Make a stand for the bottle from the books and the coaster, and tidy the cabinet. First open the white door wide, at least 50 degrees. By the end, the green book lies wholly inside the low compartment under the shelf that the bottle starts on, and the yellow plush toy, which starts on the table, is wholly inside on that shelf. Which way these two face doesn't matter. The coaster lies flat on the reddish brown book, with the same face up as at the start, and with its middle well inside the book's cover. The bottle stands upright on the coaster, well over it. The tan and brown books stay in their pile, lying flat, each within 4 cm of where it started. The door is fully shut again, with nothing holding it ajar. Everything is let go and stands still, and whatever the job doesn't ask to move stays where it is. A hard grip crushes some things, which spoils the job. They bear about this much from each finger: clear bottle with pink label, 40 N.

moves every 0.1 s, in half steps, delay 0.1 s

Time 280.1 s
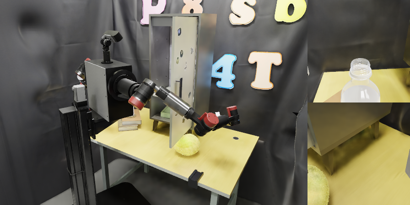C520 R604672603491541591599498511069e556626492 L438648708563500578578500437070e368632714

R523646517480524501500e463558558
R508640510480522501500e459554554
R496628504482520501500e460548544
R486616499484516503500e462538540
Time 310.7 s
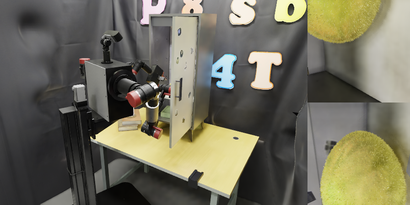C520 R558622651561522576486597483070e491651544 L521621676559565548465575443070e441594697

hold
L494496496496498500500e500498502
L477486487486496495500e496492508
L453470476476494491500e489486518
L429458471470492491500e485480523
L413450470466490488500e481474527
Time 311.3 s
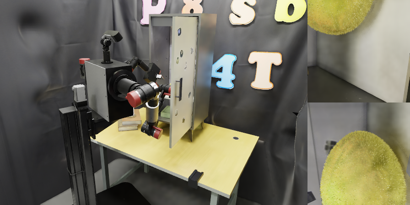C520 R558622651561522576486597483070e491651544 L513617673560568542470568433070e440592699

L401446475467490486500e477472531
L395448483473490485500e475472531
L394452495479490483500e475474529
L404460506483490483500e475476527
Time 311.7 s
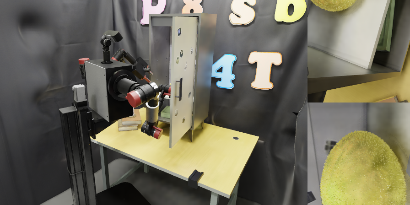C520 R558622651561522576486597483070e491651544 L492607668565570531483552417070e435587705

L419470512489492485500e477480523
L439478513495494488500e483486517
L465488510496496492500e490492510
L488496505e496498504
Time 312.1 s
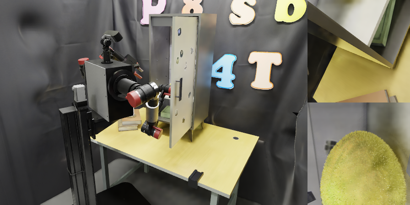C520 R558622651561522576486597483070e491651544 L477601670570565529493547412070e431583709

hold
hold
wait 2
R494514492500498498500e501510484
R477546469498494496500e499536440
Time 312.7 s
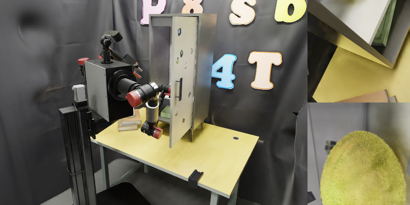C520 R558623651560522577486597482070e490652542 L476601670570565529493546412070e431583710

R451580444496488494500e497556392
R425596430496482494500e490558363
R415588432496480496500e488544365
R434558453496486498500e492524408
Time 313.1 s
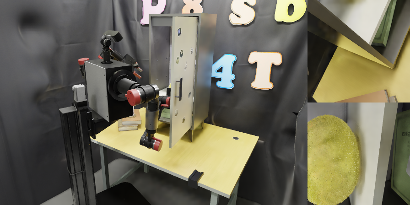C520 R544640638552521583493598479070e489661522 L476601670570565529493546412070e431583710

R473524481e496508462
R496506496
hold
hold
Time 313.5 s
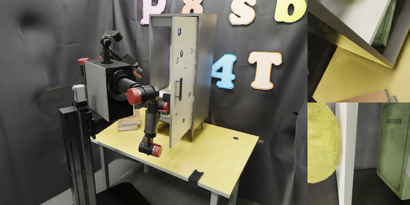C520 R540644635550522584494597478070e489664513 L476601670570565529493546412070e431583710

hold
R494498504502498500500e504500496
R480494509502492494500e517502489
R457492516505482488500e533502476
R435492519505472484500e552500462
R417500514505466482500e570496453
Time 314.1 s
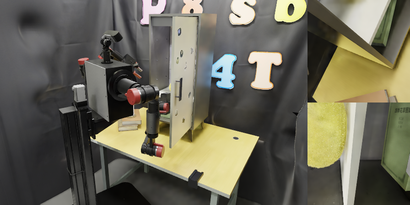C520 R533642638543517589501598481070e494664509 L476601670570565529493546412070e431583710

R402514503503460480500e583490442
R390534489501456482500e593480434
R391556467497454486500e604468427
R399576441493452488500e608454421
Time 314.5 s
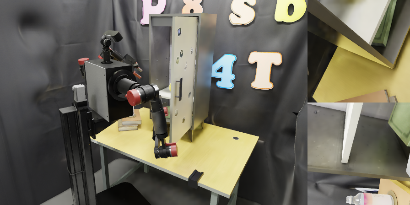C520 R511647637515511598519597486070e511660497 L476601670570565529493546412070e431583710

R414592416488456493500e608438415
R437606389484460499500e604422413
R464608368478466503500e594408410
R495604352474476507500e582394410
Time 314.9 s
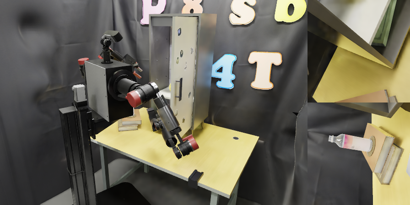C520 R494666617484520597526595484070e533647479 L476601670570565529493546412070e431583710

R519590343473486511500e568384413
R544574338473496513500e552378414
R559556341473504513500e534376417
R571538349475514515500e517378427
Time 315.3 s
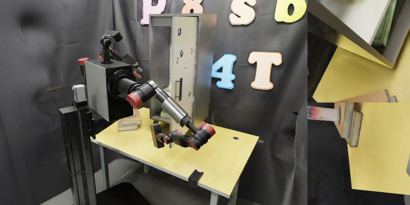C520 R498684584473536589519593468070e546623461 L476601670570565529493546412070e431583710

R577522359479520513500e503384434
R578508373481524511500e493394442
R571498389486526507500e484406449
R562492407490526506500e480420459
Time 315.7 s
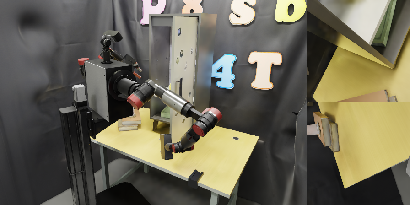C520 R515687553484548586503588452070e547598447 L476601670570565529493546412070e431583710

R554490424492522506500e479436469
R539488446496516504500e483454477
R522492467498510500500e489474487
R509498486e496490496
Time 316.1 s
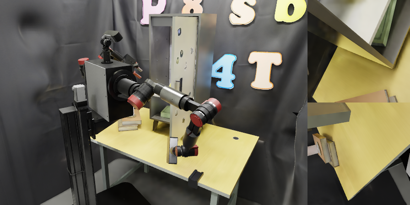C520 R522686542492550586495586449070e544588442 L476601670570565529493546412070e431583710

hold
hold
hold
hold
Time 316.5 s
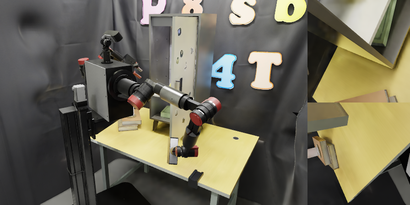C520 R523685541494551586494586449070e544587442 L476601670570565529493546412070e431583710

R527492531508500498500e510512510
R586464598526500491500e530534533
R623430648539500486500e547542558
R598428627533498489500e542528554
R541462558514498495500e519510527
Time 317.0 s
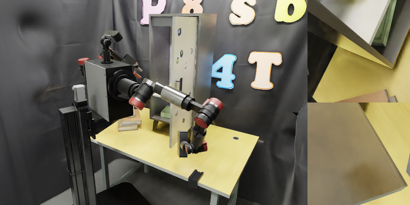C520 R544674564497532595500595468070e549592449 L476601670570565529493546412070e431583710

R505492512
hold
hold
hold
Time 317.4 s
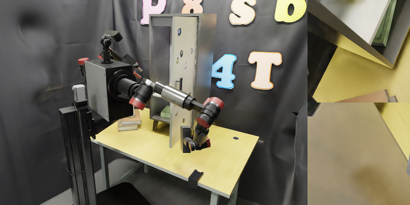C520 R544673566497531595501595469070e551594452 L476601670570565529493546412070e431583710

R500500510
R499500524
R497500528
R495500528
R495500528
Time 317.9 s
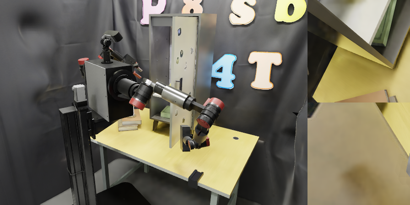C520 R544674570497531595501595469070e552596453 L476601670570565529493546412070e431583710

R497500530
R497500530
R495500526
R495500524
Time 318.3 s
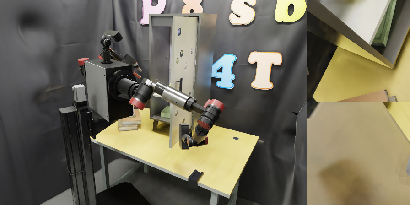C520 R543674575497531595501595469070e554598456 L476601670570565529493546412070e431583710

R495500526
R497500528
R495500530
R495500530
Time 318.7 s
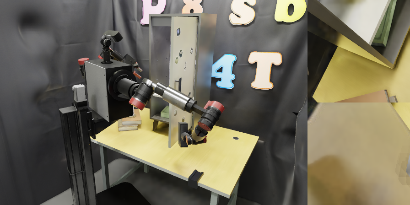C520 R542674582497531595501595469070e555602459 L476601670570565529493546412070e431583710

R495500528
R495500528
R497500526
R497500526
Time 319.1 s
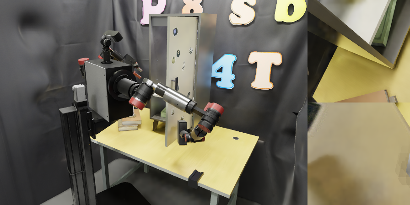C520 R542674587497531595501595469070e556605462 L476601670570565529493546412070e431583710

R495500528
R495500528
R495500528
R495500530
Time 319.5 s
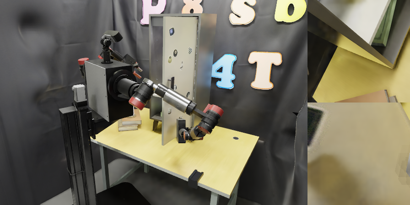C520 R541674593497531595501595469070e556609466 L476601670570565529493546412070e431583710

R495500528
R497500528
R497500526
R495500526
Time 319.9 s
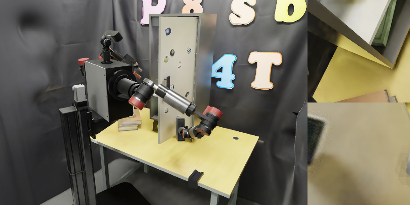C520 R540674599497531595501595469070e556613469 L476601670570565529493546412070e431583710

R495500528
R495500530
R495500528
R495500528
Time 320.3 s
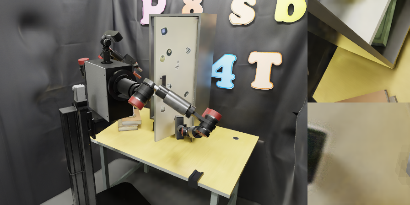C520 R539674604497531595501595469070e556616472 L476601670570565529493546412070e431583710

R497500528
R497500530
R495500526
R495498526
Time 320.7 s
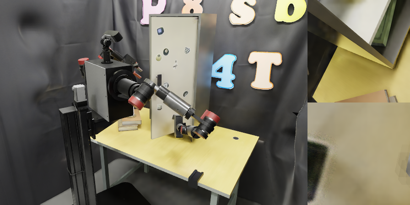C520 R539674610497531595501595469070e555620476 L476601670570565529493546412070e431583710

R495500526
R495500528
R495500528
R497500528
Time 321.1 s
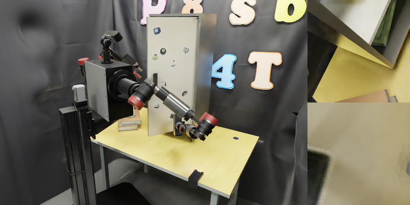C520 R538674616497531595502595469070e554624479 L476601670570565529493546412070e431583710

R497500530
R495500530
R495498526
R495500526
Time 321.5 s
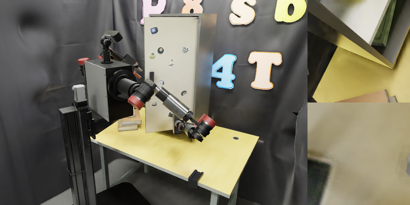C520 R537674622497531595501595469070e553628484 L476601670570565529493546412070e431583710

R495500528
R495500528
R497500528
R497500528
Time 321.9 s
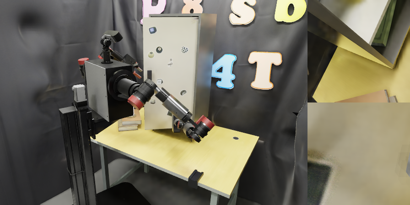C520 R536674627497531595501595469070e552631488 L476601670570565529493546412070e431583710

R495500530
R495498530
R495498526
R497500526
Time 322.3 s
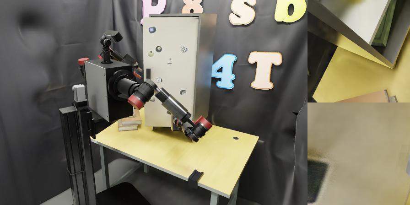C520 R535674633497531595501595469070e550634494 L476601670570565529493546412070e431583710

R497500528
R495498528
R493500528
R495500528
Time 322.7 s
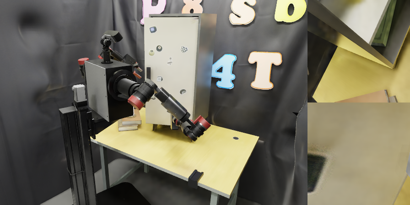C520 R535675638497531595501595469070e550635499 L476601670570565529493546412070e431583710

R495498530
R497498530
R495498526
R499498520
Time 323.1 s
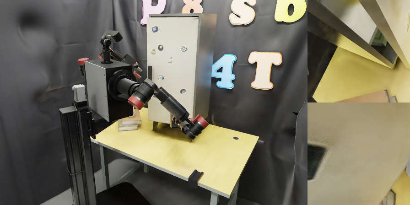C520 R534674644497531595501595469070e549636504 L476601670570565529493546412070e431583710

R501500516
R503498516
R503498516
R502498508
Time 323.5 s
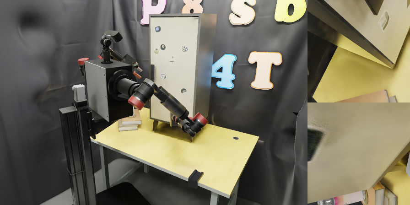C520 R535674648497531595501595469070e549635508 L476601670570565529493546412070e431583710

R500500502
R501478472
R503456444
R507456430
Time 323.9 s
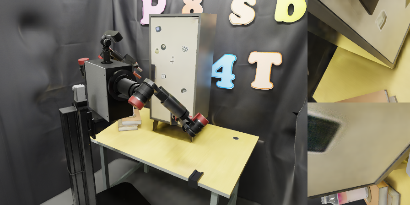C520 R534669644496531595501595469070e550635503 L476601670570565529493546412070e431583710

R505454430
R504474460
R503496488
hold
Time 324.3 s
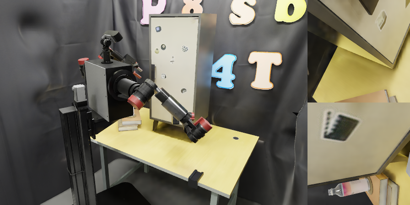C520 R535663635497531595502595469070e550634493 L476601670570565529493546412070e431583710

hold
hold
hold
hold
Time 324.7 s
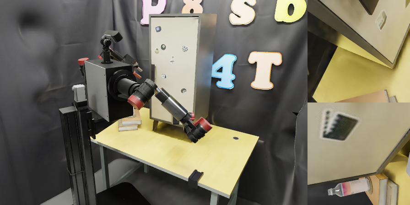C520 R535663635497531595501595469070e550635493 L476601670570565529493546412070e431583710

hold
hold
hold
hold
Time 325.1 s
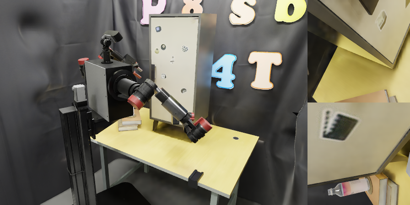C520 R535663635497531595501595469070e550635493 L476601670570565529493546412070e431583710

hold
hold
hold
hold
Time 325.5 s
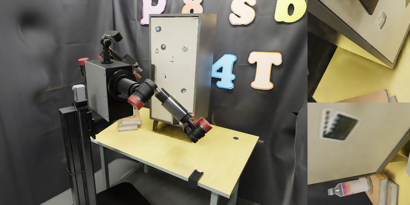C520 R535663635497531595501595469070e550635493 L476601670570565529493546412070e431583710

done
